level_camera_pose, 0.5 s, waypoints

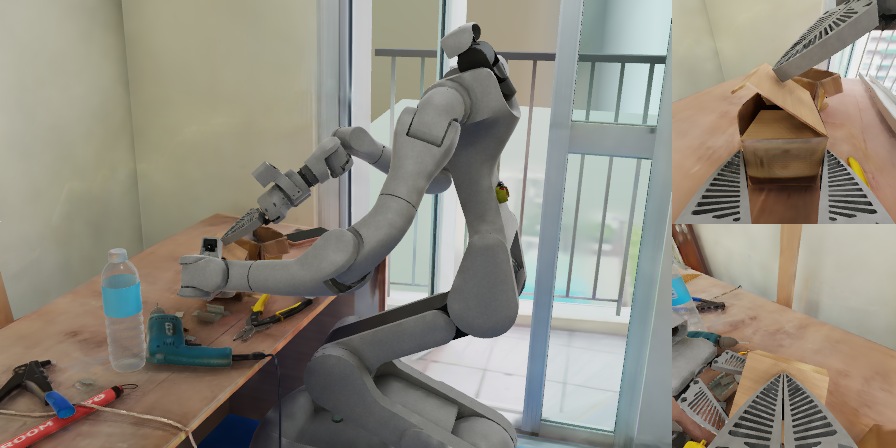R -269 708 1831, -78 57 -25, -30 1 95, 0. L -273 805 1773, 3 46 88, 100 0 -3, 100. Base. Camera 845, 0 34 94, 100 0 0
R433677708422557475470501595000 L432701693503546588600500497100 B500500500

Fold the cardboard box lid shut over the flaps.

R428684709421556476471500596000 L432701693503546588600500497096
